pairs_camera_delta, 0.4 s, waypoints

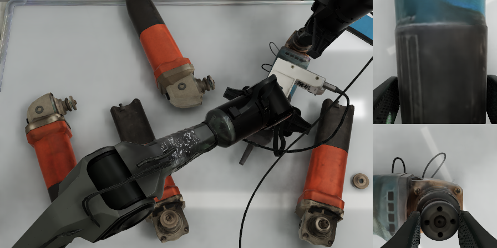R 237 -178 902, -30 18 94, 45 -84 30, 29. L 157 -21 903, 17 5 98, 89 42 -17, 63. Camera 886, -1 -37 -93

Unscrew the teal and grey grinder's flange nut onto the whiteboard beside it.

R: position x=-2 y=-7 z=-19 rotation rx=+0.0 ry=-1.0 rz=-0.8 grip=-29 | L: position x=-1 y=+0 z=-1 rotation rx=-0.6 ry=+0.0 rz=-0.5 grip=-40
